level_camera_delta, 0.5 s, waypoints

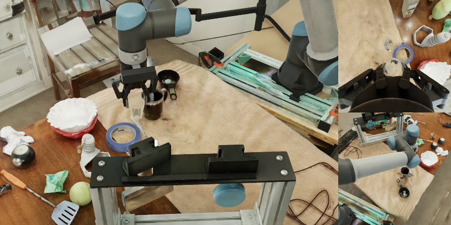R -97 772 918, 0 100 0, -96 0 -27, 48. Camera 910, 0 67 75, 100 0 0

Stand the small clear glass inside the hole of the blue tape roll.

R454534471500493499499
